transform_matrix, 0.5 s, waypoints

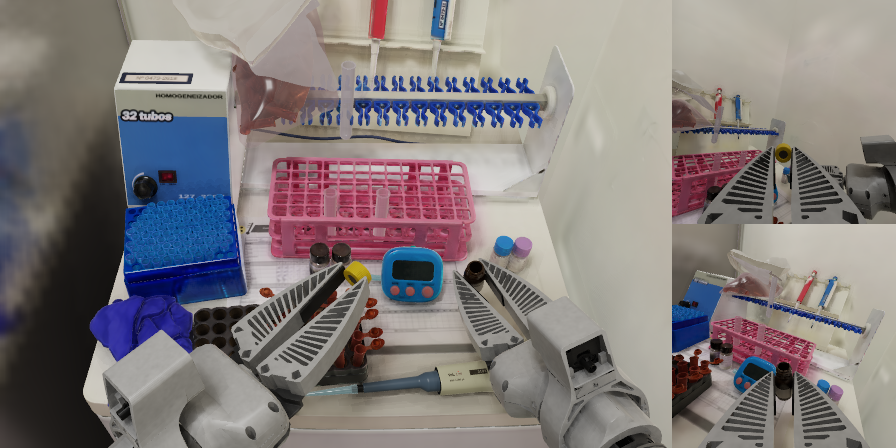R 625 -120 72, 92 27 -27, 33 -92 22, 23. L 552 25 164, 70 -70 8, -70 -68 20, 21. Camera 230 53 612, 66 -4 -75, -4 -100 2
right matrix: 0.195 0.330 0.924 0.625 0.290 -0.919 0.267 -0.120 0.937 0.216 -0.275 0.072; gripper: 0.023
left matrix: 0.086 -0.704 0.705 0.552 0.201 -0.680 -0.705 0.025 0.976 0.202 0.083 0.164; gripper: 0.021

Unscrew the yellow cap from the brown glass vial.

right matrix: 0.408 0.320 0.855 0.615 0.131 -0.947 0.292 -0.140 0.903 -0.007 -0.429 0.032; gripper: 0.018
left matrix: -0.083 -0.744 0.663 0.525 0.507 -0.605 -0.614 0.063 0.858 0.285 0.427 0.162; gripper: 0.018
